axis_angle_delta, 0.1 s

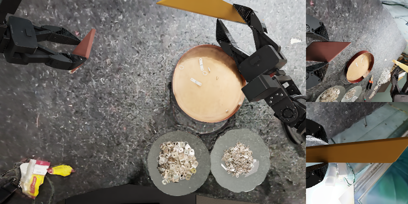R 529 -214 230, 86 42 -29, 50 -58 65, 42. L 457 124 169, -1 -78 -62, -86 -31 41, 46. Camera 306 6 873, 4 -8 -100, -1 -100 8

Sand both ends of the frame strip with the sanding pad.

right position: 0.3 -2.1 0.6; rotation: 0.00 -0.90 0.43 6.0; gripper: 0.0
left position: 0.2 -1.9 1.0; rotation: -0.58 -0.81 -0.11 4.0; gripper: 0.0
